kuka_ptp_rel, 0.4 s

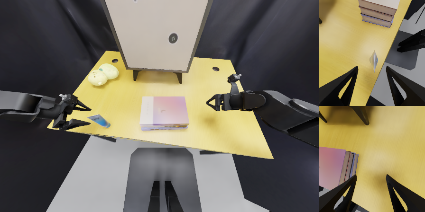R joints -26 64 50 -133 -76 -48 47, 450 -244 137, 48 27 -84, 17 -96 -21, 70. L joints 34 -89 -61 108 52 -44 -21, 379 345 134, 17 -51 -84, -95 -31 -1, 68. Torso joints 88. Base. Camera 221 24 503, 50 0 -87, 0 -100 0

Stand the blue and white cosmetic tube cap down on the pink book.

R: GRIP(70.4)
L: PTP_REL {A1 -1.23, A2 2.81, A3 -0.67, A4 -0.17, A5 -1.74, A6 2.78, A7 -0.42}
L: GRIP(69.7)
